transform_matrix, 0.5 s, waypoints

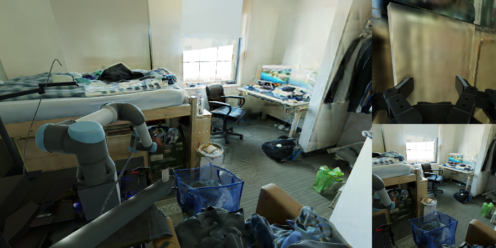R 834 -241 658, 80 -3 -59, -59 2 -80, 68. Camera -711 -129 1434, 85 -35 -39, -38 -93 0
matrix: -0.037 -0.593 0.804 0.834 -0.999 0.020 -0.031 -0.241 0.002 -0.805 -0.594 0.658; gripper: 0.068

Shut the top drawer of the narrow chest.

matrix: -0.037 -0.563 0.825 0.857 -0.999 0.023 -0.029 -0.238 -0.002 -0.826 -0.564 0.653
